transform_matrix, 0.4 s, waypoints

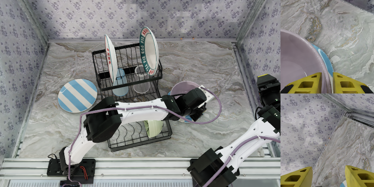R 246 -447 296, 94 -10 -32, -33 -46 -83, 38. L 236 -254 125, 41 -64 -65, -83 -56 3, 9. Camera -186 3 947, 51 1 -86, 0 -100 -1
right matrix: 0.068 -0.331 0.941 0.246 -0.884 -0.457 -0.096 -0.447 0.462 -0.825 -0.324 0.296; gripper: 0.038
left matrix: 0.385 -0.828 0.407 0.236 -0.528 -0.560 -0.639 -0.254 0.757 0.031 -0.653 0.125; gripper: 0.009

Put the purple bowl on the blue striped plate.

right matrix: 0.065 -0.333 0.941 0.246 -0.883 -0.459 -0.102 -0.447 0.466 -0.823 -0.324 0.296
left matrix: 0.380 -0.826 0.417 0.235 -0.584 -0.564 -0.584 -0.244 0.717 -0.022 -0.697 0.105; gripper: 0.000
